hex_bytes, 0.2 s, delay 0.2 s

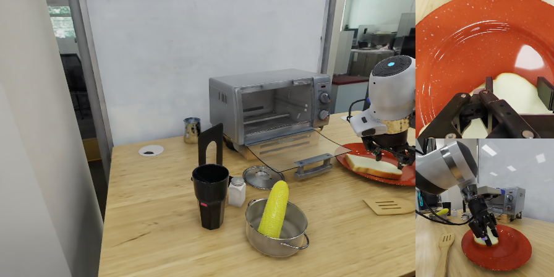R 537 381 650, 41 87 28, 55 0 -83, 55. Camera 407, -1 41 91, 100 3 0

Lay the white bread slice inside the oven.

8507ED6B285584595F604
